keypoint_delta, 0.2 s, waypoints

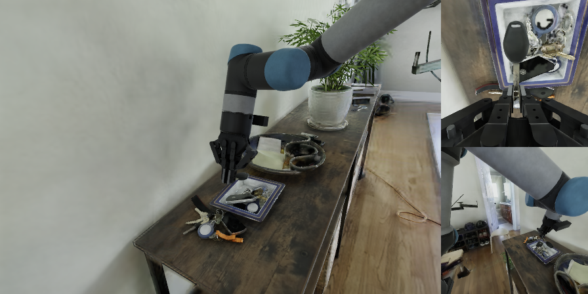R -5 320 510, -21 94 -28, 80 0 -60, 8. Camera 410, -3 43 90, 100 8 0

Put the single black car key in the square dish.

R508526511501498490490498499
